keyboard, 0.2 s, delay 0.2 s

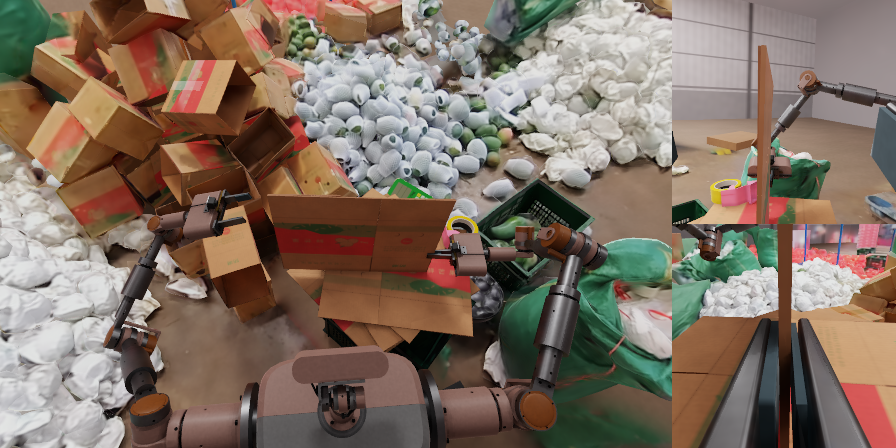R 293 1074 618, -100 4 3, 3 1 100, 3. L -255 837 626, 95 -32 -4, -5 -4 -100, 74. Camera 1940, -1 83 57, 100 1 0

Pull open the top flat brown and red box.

R> x3 L> a1 r8 w3 j6 x1
